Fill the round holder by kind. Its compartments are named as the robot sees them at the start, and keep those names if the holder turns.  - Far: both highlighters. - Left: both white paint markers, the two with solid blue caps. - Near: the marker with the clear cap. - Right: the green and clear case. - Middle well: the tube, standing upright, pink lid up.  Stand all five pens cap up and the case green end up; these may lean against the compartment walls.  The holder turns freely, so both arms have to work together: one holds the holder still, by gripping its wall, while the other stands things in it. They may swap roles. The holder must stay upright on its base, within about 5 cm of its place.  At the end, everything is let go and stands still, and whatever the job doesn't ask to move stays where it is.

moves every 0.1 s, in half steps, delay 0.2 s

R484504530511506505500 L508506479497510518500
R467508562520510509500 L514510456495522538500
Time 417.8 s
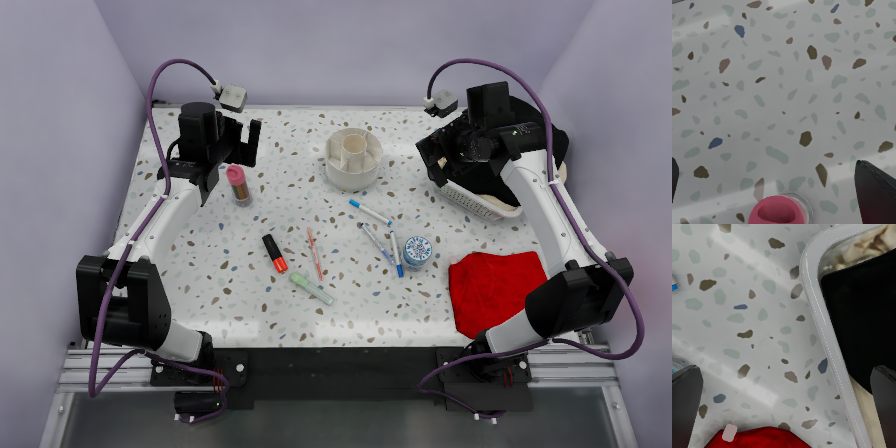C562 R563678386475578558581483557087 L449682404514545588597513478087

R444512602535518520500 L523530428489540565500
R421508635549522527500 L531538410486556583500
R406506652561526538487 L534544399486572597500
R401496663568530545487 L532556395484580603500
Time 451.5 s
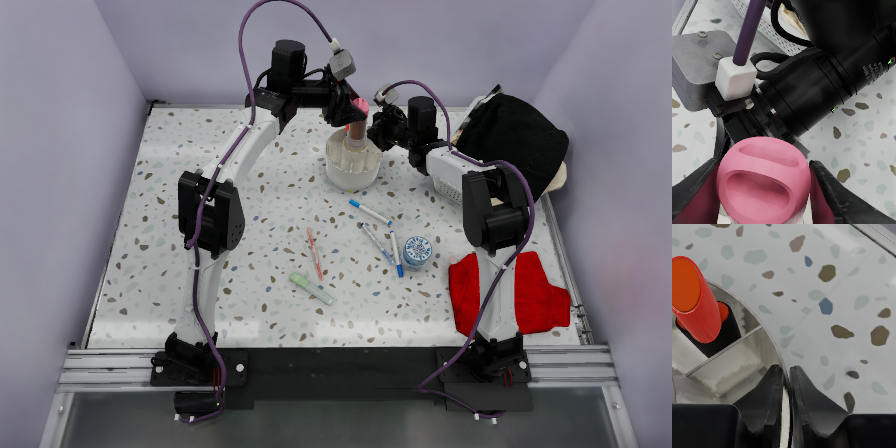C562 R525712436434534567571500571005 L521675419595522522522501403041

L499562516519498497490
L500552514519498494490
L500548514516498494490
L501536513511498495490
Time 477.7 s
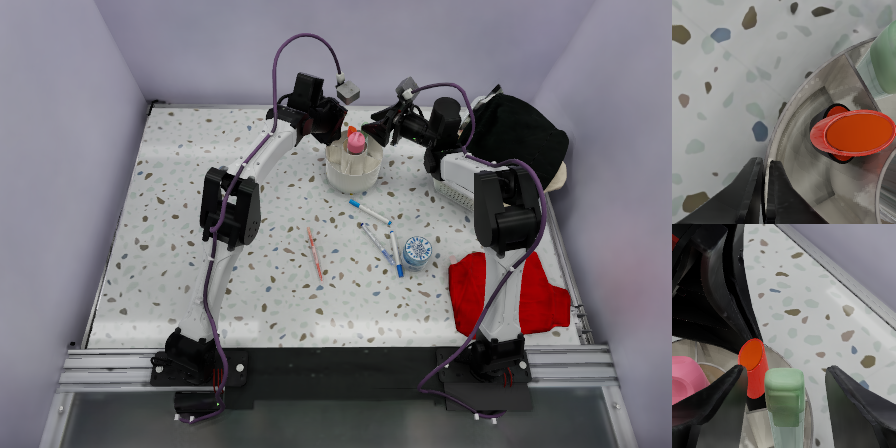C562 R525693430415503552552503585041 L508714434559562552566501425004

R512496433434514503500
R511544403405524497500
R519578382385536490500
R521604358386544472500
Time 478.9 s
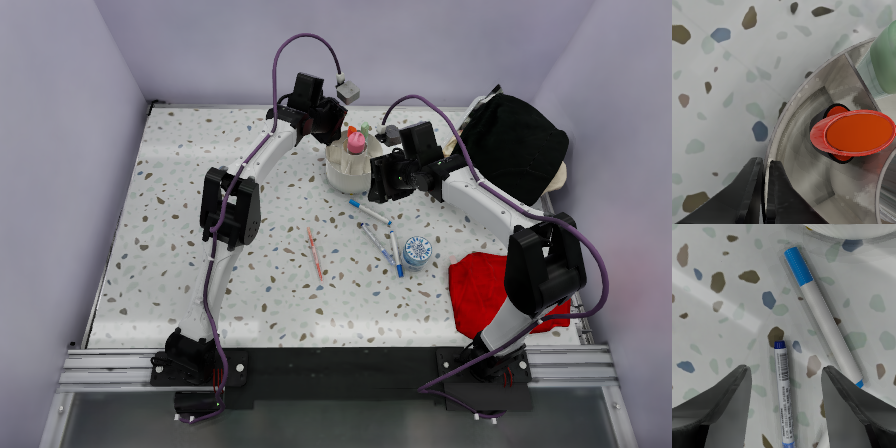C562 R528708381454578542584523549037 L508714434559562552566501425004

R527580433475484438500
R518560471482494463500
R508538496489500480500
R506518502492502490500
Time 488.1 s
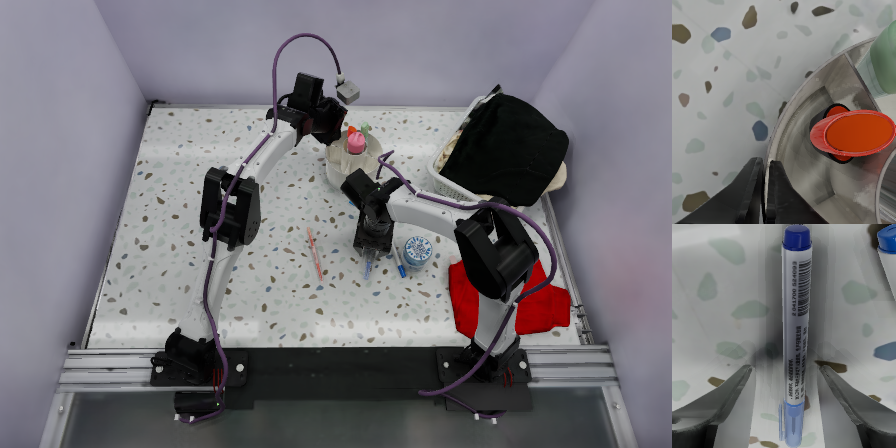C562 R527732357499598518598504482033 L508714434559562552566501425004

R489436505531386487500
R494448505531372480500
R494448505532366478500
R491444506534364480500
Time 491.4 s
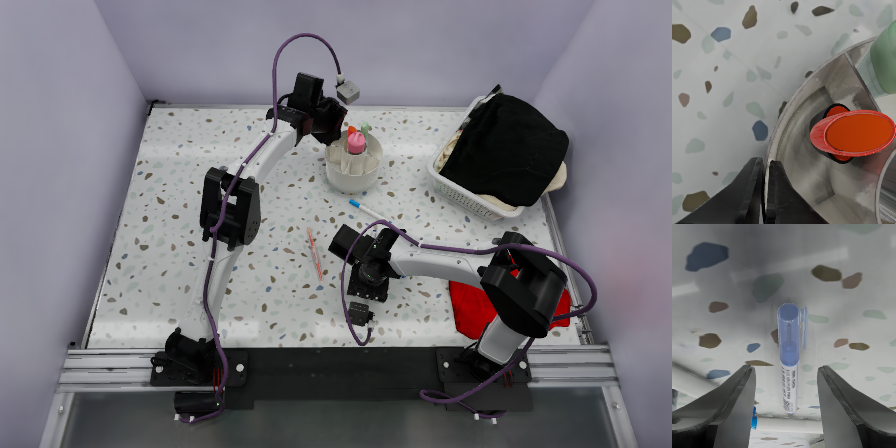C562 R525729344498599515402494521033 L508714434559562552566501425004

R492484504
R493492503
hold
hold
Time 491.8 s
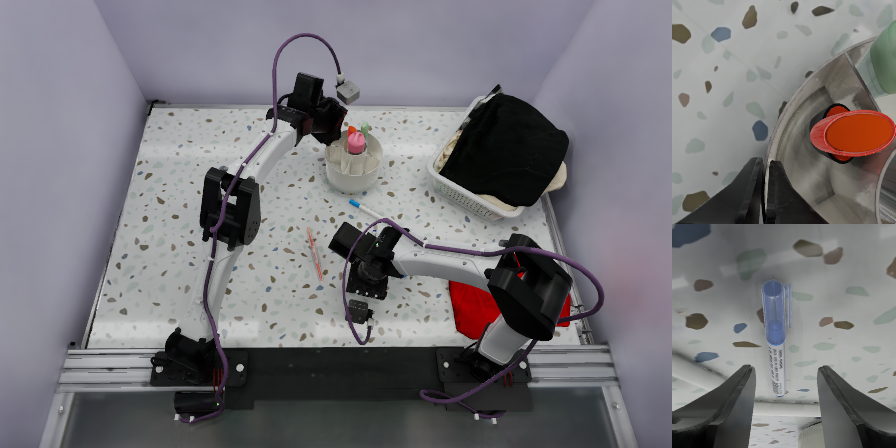C562 R524726345495598518402492520033 L508714434559562552566501425004

hold
hold
hold
hold
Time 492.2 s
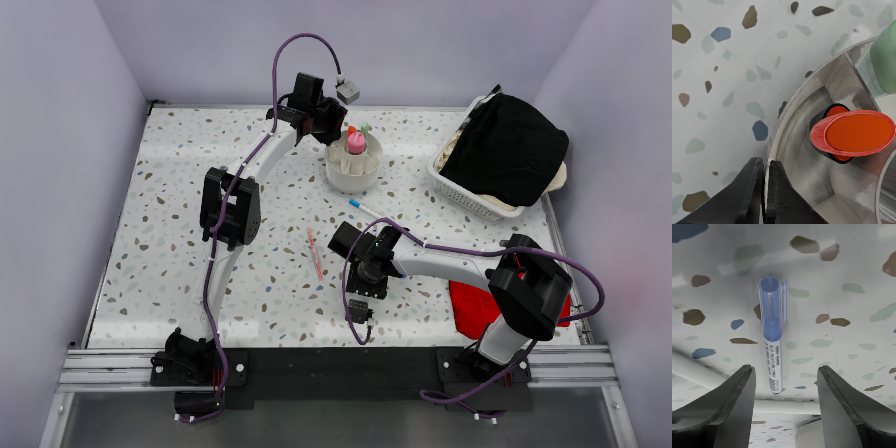C562 R524726345495598518402492519033 L508714434559562552566501425004

hold
R501514498498500496506
R501528498495500494506
R502542497492502490505
R504554498490502486500
R504552498490502486500
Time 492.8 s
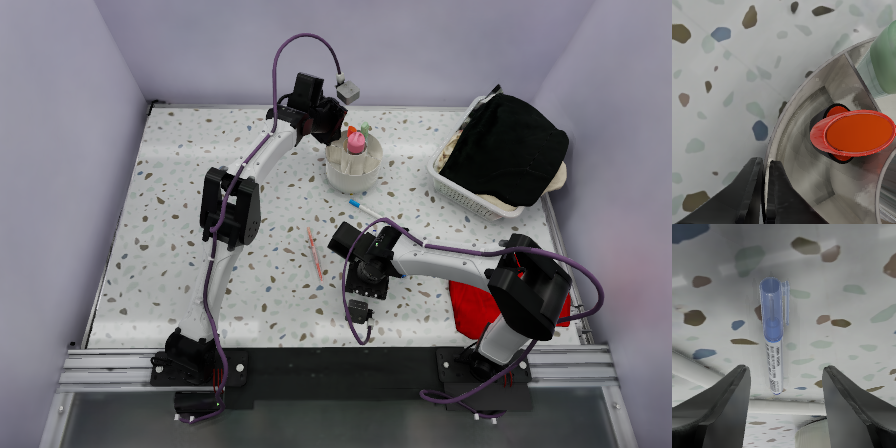C562 R524727345496598517402493519039 L508714434559562552566501425004

R502544497492502487500
R502536497492500490500
R507532493494500491500
R512530489494500491500
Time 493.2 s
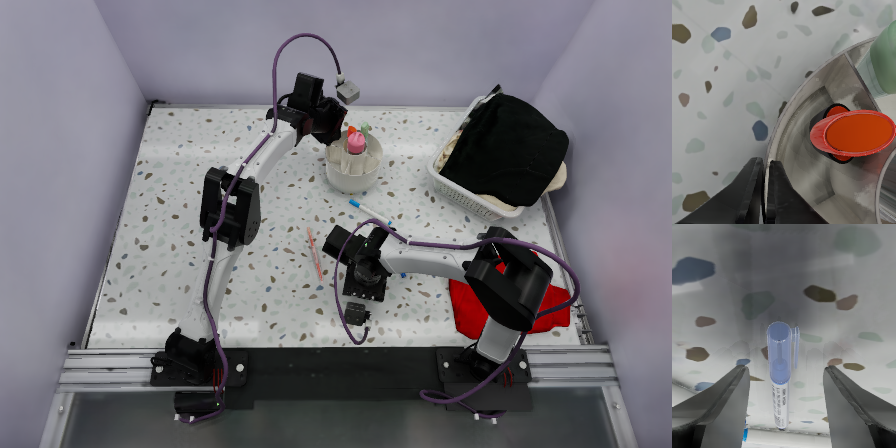C562 R524733345502599513402500519039 L508714434559562552566501425004

R515530489494500491500
R514524490496500492461
R512520494496502495461
R512518494496502495475
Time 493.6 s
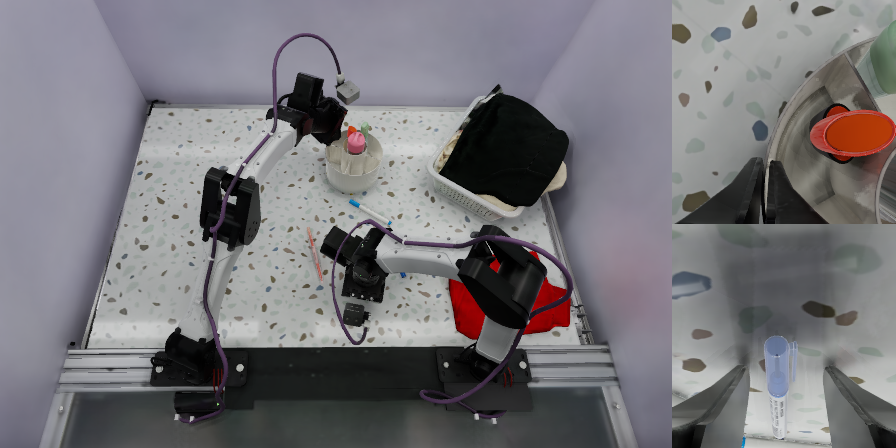C562 R524734345504599513402501519032 L508714434559562552566501425004

R512518494496502495490
R511506495498502499490
R507494497500502503490
R504472501506504509490
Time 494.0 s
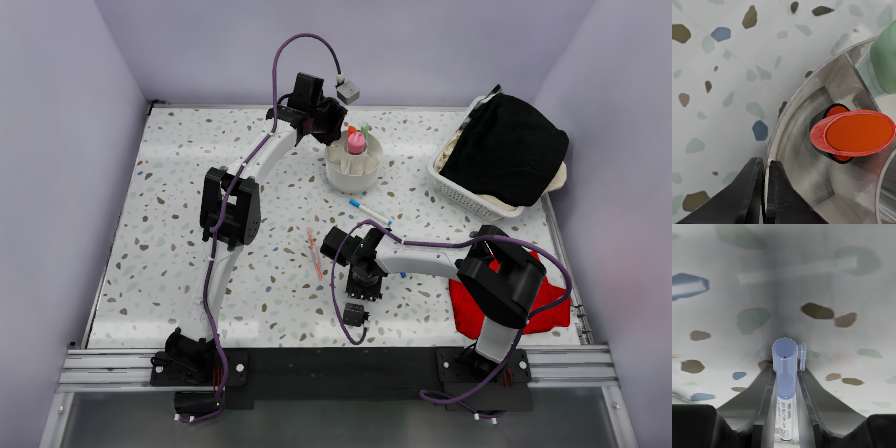C562 R524734345504599513402501519011 L508714434559562552566501425003

R505452503510506517490
R504424515518516530490
R510412521523526538490
R503408548525556552490
R490406574525582566490
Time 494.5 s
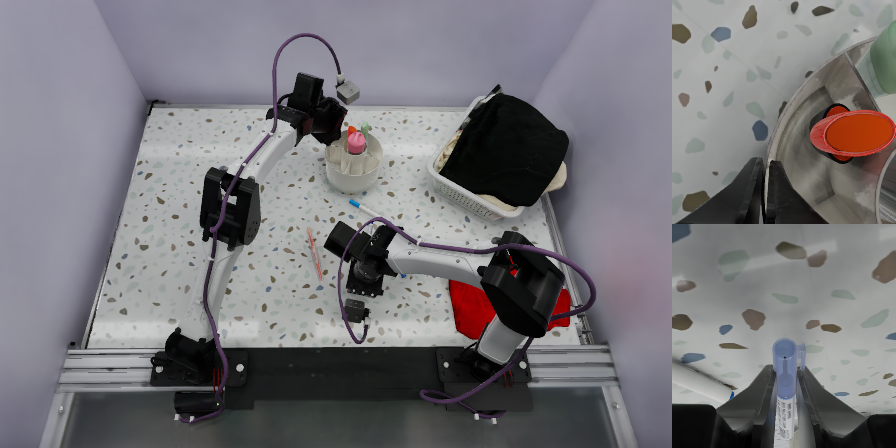C562 R522725346494598519402490519011 L508714434559562552566501425003

R486412597520602577490
R479410607517610587490
R472408614514608595490
R468410616512606601490
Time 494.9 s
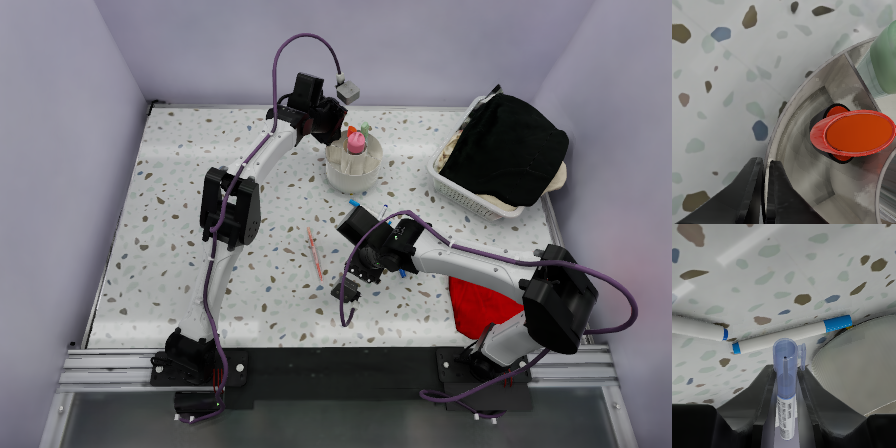C562 R522712354478591534419463546011 L508714434559562552566501425003

R467406618509600606490
R465402620508596611490
R463398620507588617490
R464400621507584619490
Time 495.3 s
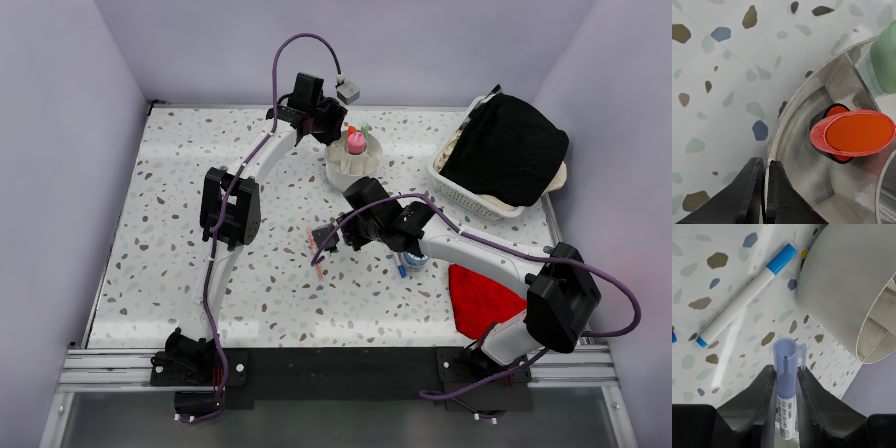C562 R519700369465577553469437571011 L508714434559562552566501425003

R462400617504576624490
R460396616503570632490
R461392612503560636490
R465390607502552640490
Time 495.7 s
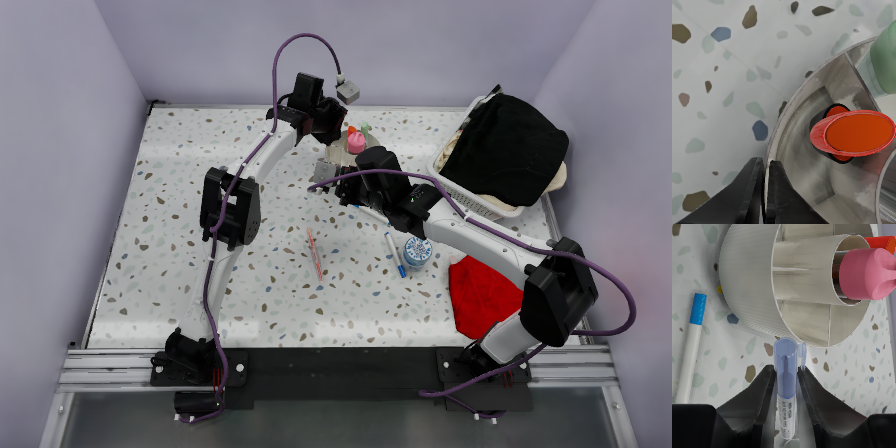C562 R516688384457556570530436570011 L508714434559562552566501425003

R472404593501540635490
R476418581501528628490
R479442561504516603490
R485466546506510579490
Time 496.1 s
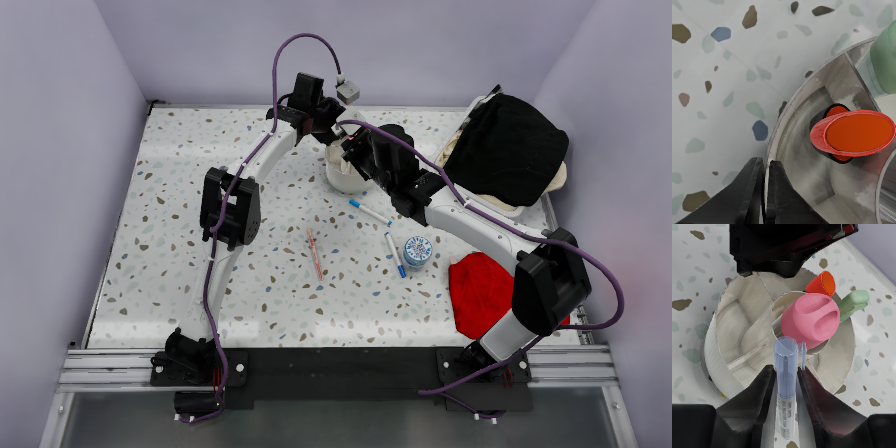C562 R515678397455533583577467555011 L508714434559562552566501425003

R489498526506504548490
R493518517506500526490
R498520510505498513490
R499518509503498507490
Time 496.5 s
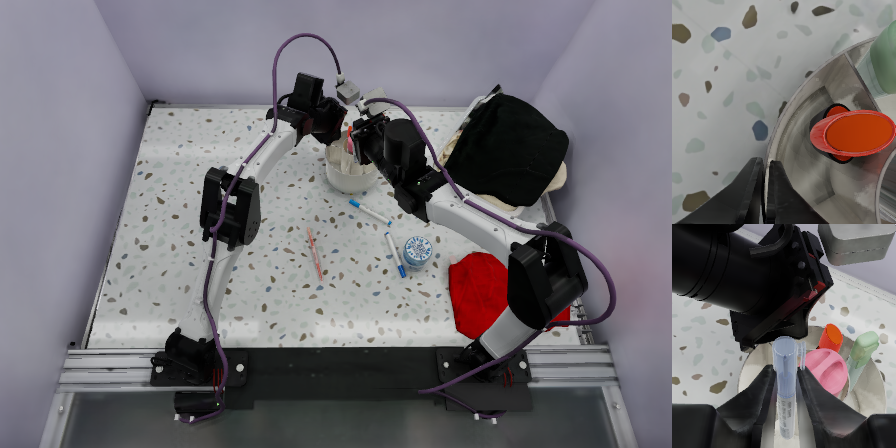C562 R514673403453517587587493548011 L508714434559562552566501425003

R500512507504498505490
R499510509503500507490
R499510509503500507490
R499510509503500507490
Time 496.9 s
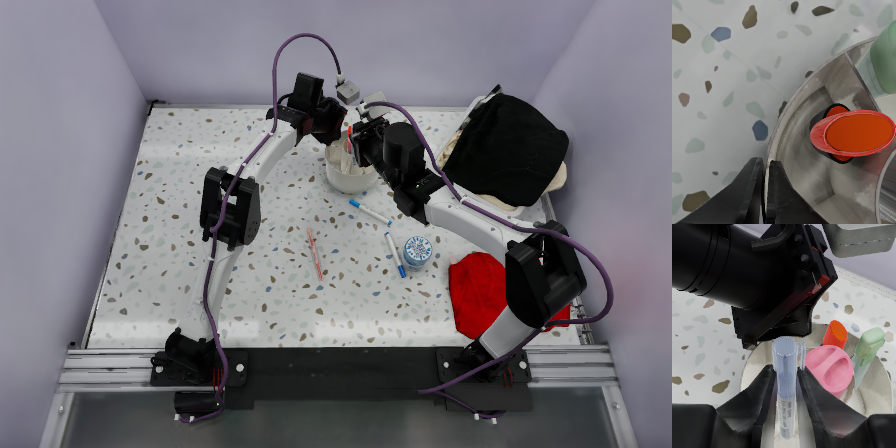C562 R513675403453517587587493548011 L508714434559562552566501425004

R500510510503500507490
R500510510503500507490
R500508507504500505490
R500502507504498505490
R501492506505498506490
R499486504505498506490
R497490500
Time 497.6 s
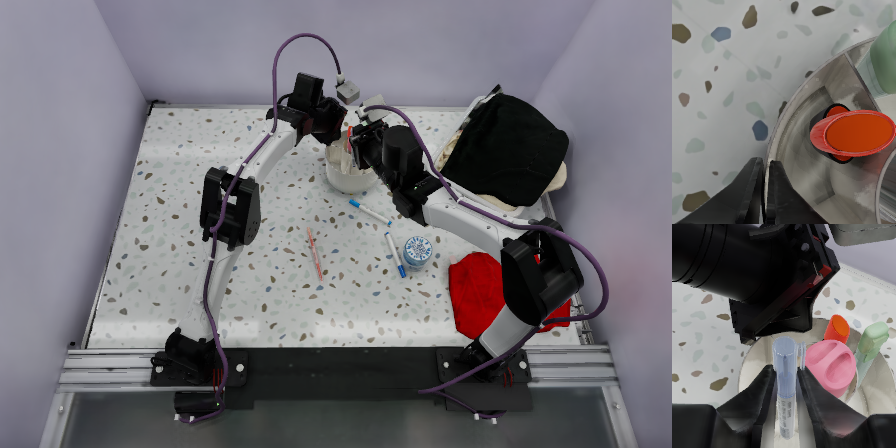C562 R514678403453517587587494548011 L508714434559562552566501425003

R497496498
hold
R500504497
hold
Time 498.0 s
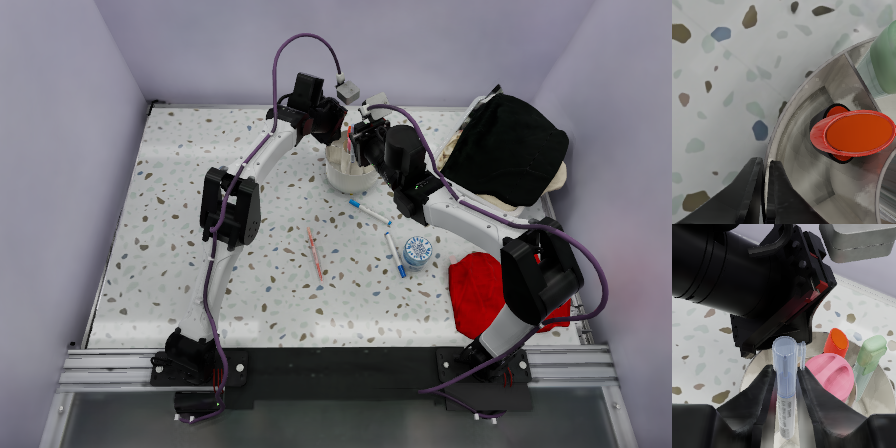C562 R513676404452513587587495549011 L508714434559562552566501425004

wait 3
R506522502
R511542505497502500490
R509558504502502501490
R509562508505502503490
R504564508508500506490
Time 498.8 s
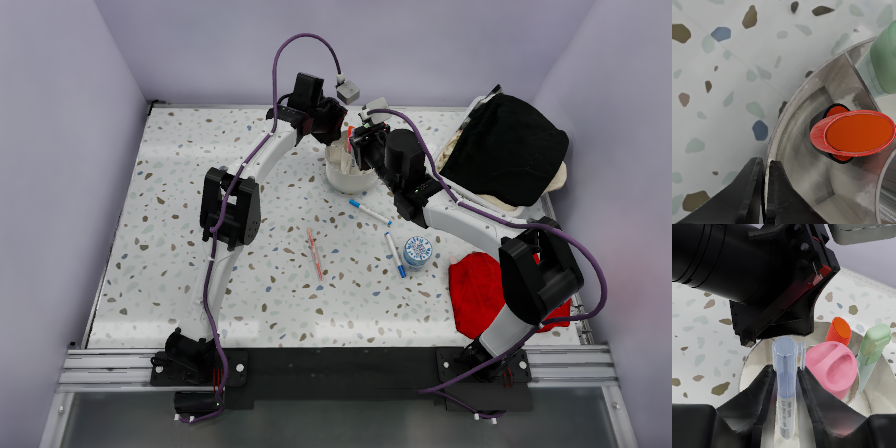C562 R514680403452515587587495549011 L508714434559562552566501425003

R503560509511500508490
R495550507511500508490
R491544503510502507490
R488528499508502506490
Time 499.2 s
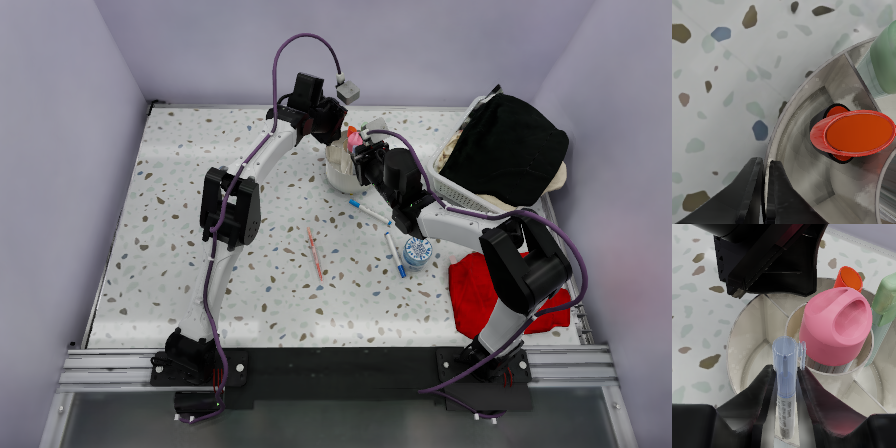C562 R515694403452516586587495549011 L508714434559562552566501425004

R488520496507504505490
R485508494503502502490
R483506493
R487506494
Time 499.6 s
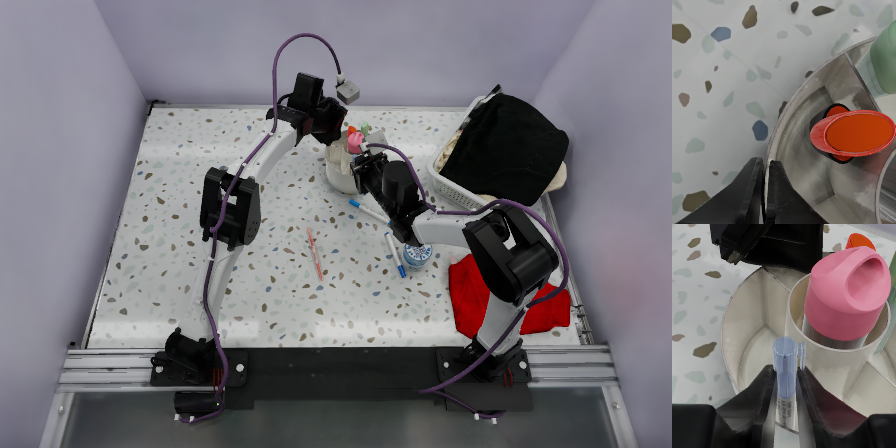C562 R515701403452514587587495549011 L508714434559562552566501425004

R491504496
R496504499
R499504502
R500504503
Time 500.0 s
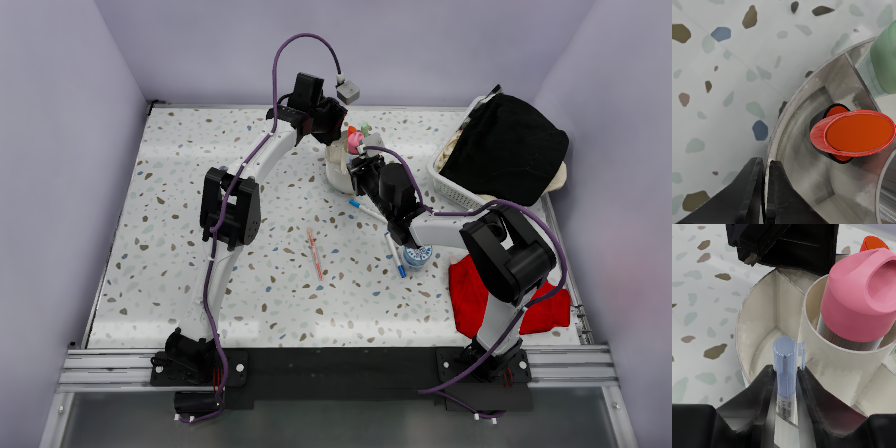C562 R513701402451513586587496550011 L508714434559562552566501425004

R500504503
R500504503
R500504503
R500504503
R499504502
R499504502
R499504502
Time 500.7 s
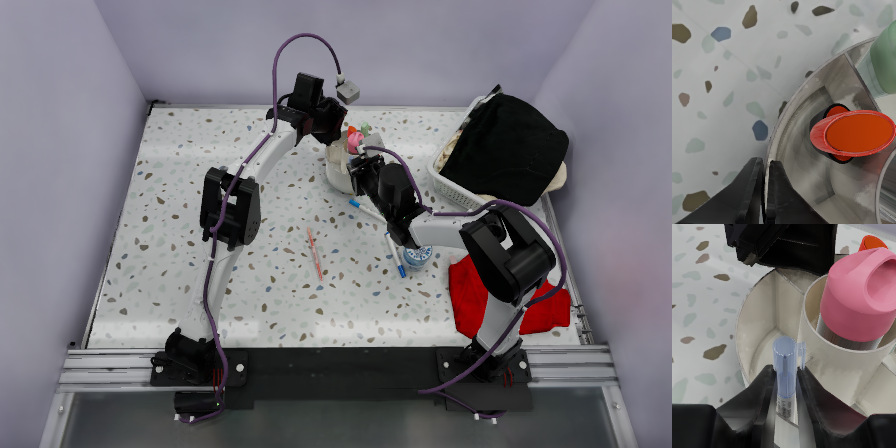C562 R513701402452513587587496549011 L508714434559562552566501425004

R499504502
R499504502
R499504502
R499504502
